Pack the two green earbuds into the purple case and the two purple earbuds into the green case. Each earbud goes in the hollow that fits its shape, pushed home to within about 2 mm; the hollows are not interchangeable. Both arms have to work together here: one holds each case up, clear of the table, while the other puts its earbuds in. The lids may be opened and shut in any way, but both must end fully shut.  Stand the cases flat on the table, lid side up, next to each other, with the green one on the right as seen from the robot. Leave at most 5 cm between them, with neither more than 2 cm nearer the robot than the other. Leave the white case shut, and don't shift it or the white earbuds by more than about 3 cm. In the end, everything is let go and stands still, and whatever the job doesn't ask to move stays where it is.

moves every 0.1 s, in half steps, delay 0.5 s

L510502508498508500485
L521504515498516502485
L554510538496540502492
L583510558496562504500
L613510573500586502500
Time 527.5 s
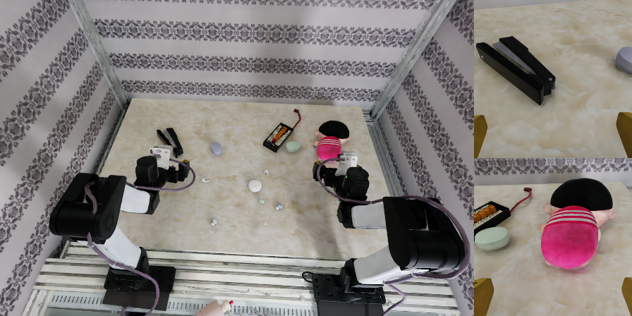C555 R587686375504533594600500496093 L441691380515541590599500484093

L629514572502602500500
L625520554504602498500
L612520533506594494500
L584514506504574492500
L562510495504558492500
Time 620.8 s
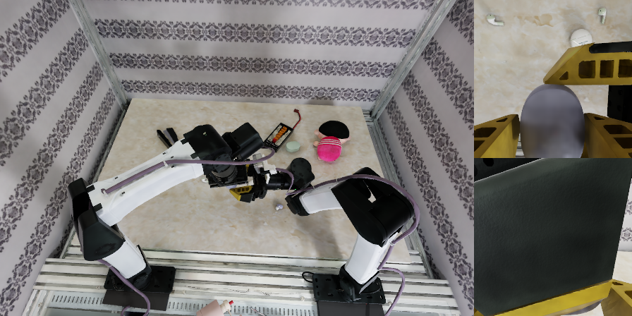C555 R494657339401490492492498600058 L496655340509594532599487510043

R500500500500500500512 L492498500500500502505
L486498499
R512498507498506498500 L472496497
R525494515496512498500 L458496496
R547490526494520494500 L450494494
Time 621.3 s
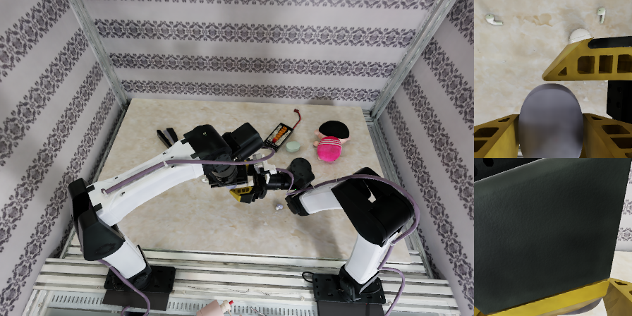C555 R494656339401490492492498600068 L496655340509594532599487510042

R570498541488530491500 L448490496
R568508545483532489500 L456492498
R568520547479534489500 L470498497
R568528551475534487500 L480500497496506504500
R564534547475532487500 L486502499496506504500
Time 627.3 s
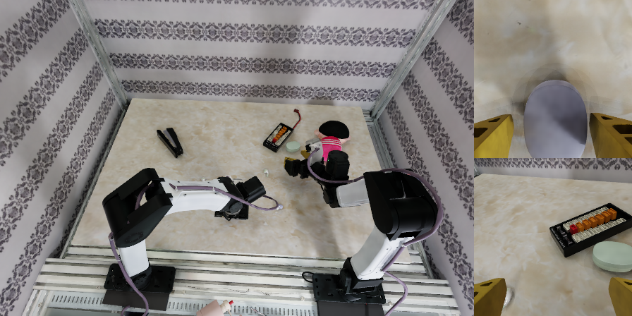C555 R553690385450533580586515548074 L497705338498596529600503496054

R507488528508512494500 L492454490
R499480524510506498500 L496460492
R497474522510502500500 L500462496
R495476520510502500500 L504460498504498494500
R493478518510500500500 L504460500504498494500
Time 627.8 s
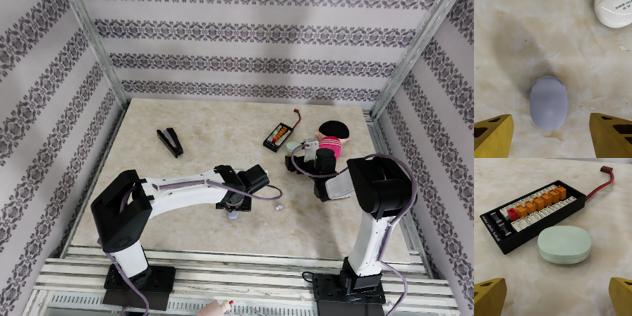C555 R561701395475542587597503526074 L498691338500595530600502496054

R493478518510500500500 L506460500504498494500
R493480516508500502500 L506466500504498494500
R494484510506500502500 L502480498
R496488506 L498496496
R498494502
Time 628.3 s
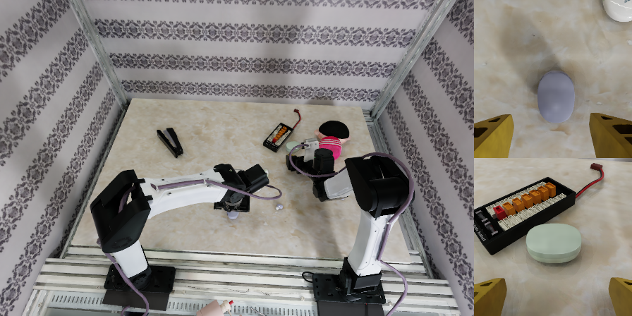C555 R562702396480543588597501522074 L497691337497596529600504496054

R500496502
hold
hold
hold
hold
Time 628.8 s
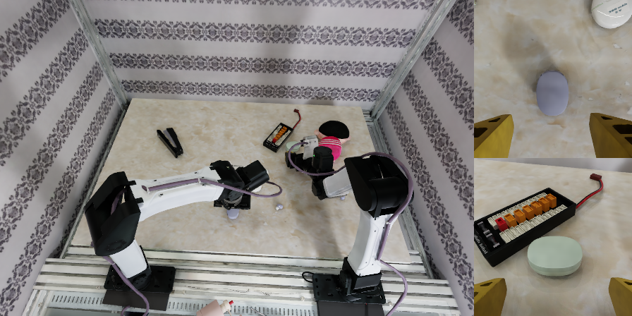C555 R561699398480540589597500522074 L497686337500595530600501496054

hold
R496504510
R495510518500502500500
R491516530
R491522530500504500500
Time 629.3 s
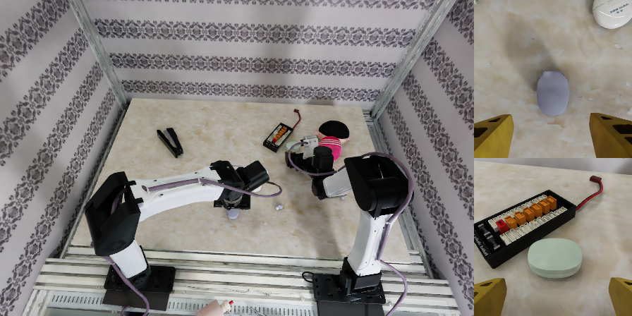C555 R561699398480539590597500522074 L497686337500595531600501497054

R491522528
R495514516
R497510514
R499506514
R497510516
R497514514
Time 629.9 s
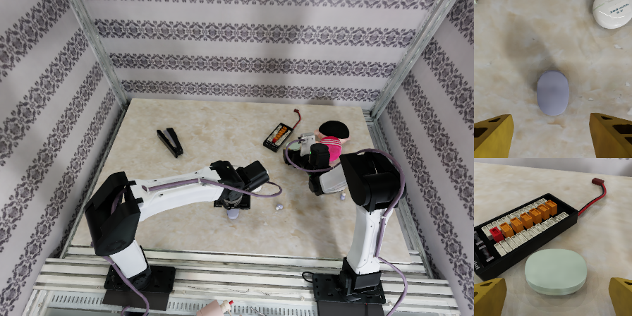C555 R560701404480539590598499522074 L497686337500595531600501497054

R498512508496504500500
R496512510
R496512510
R498518506
R502522498492502500500
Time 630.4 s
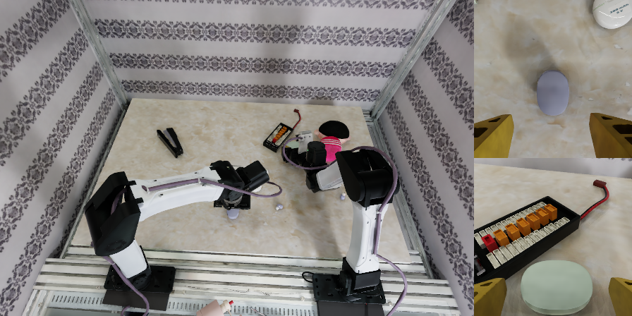C555 R559702407481538591598499521074 L497686337500595531600501497054

R502522494492502500500
R502520494492502502500
R502520494492502502500
R502518494492502502500
R502518494494502500500
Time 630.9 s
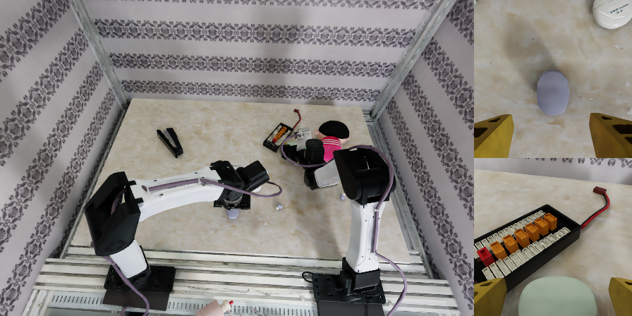C555 R558702410482536592598498520074 L497686337500595531600501497054

R502514494494500500500
R502512496
R500508496
R500504498
hold
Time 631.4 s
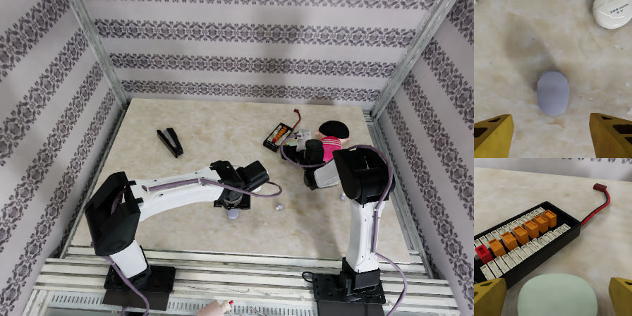C555 R558703410482537591598499520074 L497686337500595531600501497054

hold
hold
hold
R498500498500500500495
R498500498500500500495
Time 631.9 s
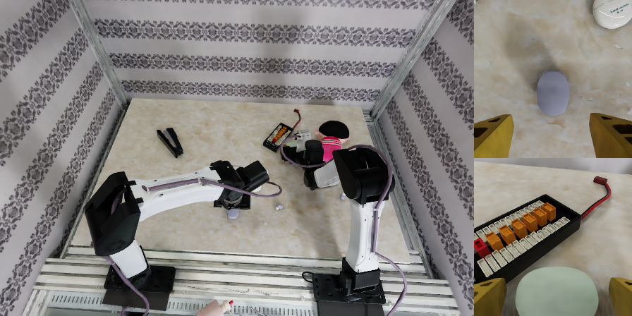C555 R559704410482539590598499520074 L497686337500595531600501497054

R498500498500500500494
R498500498500500500494
R498500498500500500494
R498500498500500500494
R498500498500500500494
R498500498500500500494
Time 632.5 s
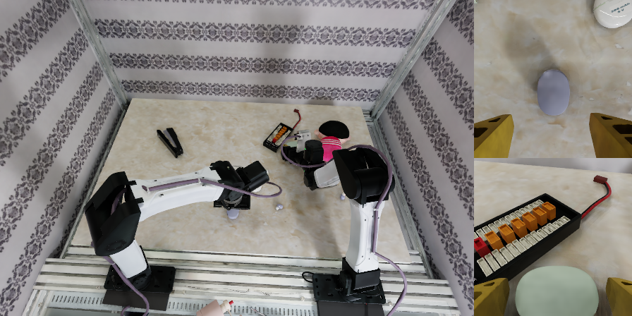C555 R559704410482539590598499520069 L497686337499595530600502497054

R500500498500500500494
R502500500500500500494
R502500500500500500495
R502488500500500500495 L504500506500502490517
R502478500500500500507 L508500510499506482517
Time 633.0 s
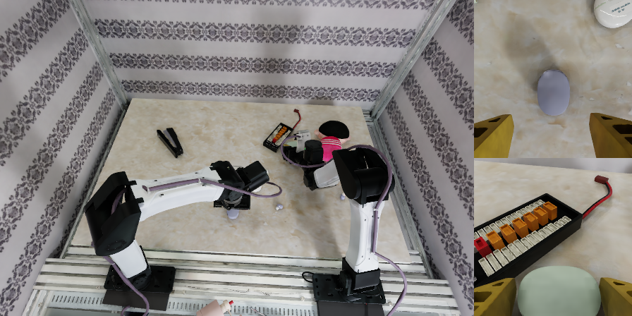C555 R558704410482539590598499520059 L497686337499595530600502497054

R500458498 L521496521498512460509
R500438498 L535482530499516438500
R490428490500492500500 L546462542506522422500
R477420487504484500500 L560444547514530413500
R459426472502470498500 L566432547524538411500
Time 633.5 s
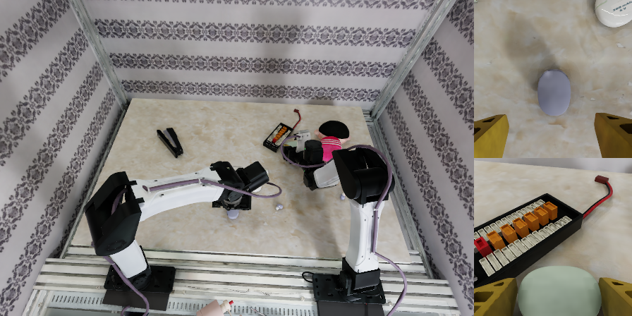C555 R558704410482539590598499520058 L497687337499595530600502497066

R442438457500456496500 L566424547530542413500
R419442434498438494500 L560410543540546414500
R404440418498424494500 L556396543548548416500
R395432403500416496500 L548386540558550419500
R393428395504412498500 L542376536567550423500
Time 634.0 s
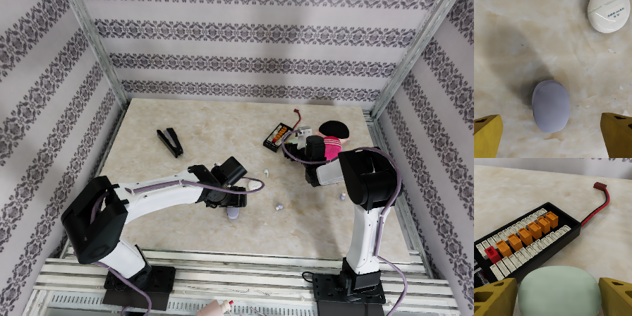C555 R558698409481541589598500521058 L495692341526593527597475492070

R397430385504412502500 L533370528575550428500
R400434378504412504500 L525364523581550432500
R408434370504412508500 L515360513587550438500
R414432366506412510500 L506360506593550444500
R420424364509414516500 L500364496596548450500
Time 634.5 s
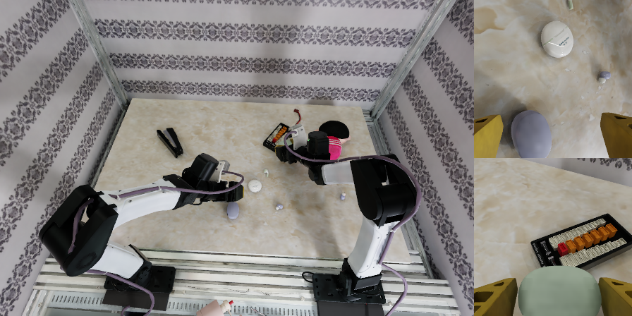C555 R544689398452544576585500553058 L497689347563571530577443471070

R424416363511416520500 L495372486598548455500
R430408363513418525500 L489386478598546463500
R436400365515418529500 L483398469601544469500
R442394371515424531500 L478404461601542475500
R448390374516428535500 L476410455603540479500
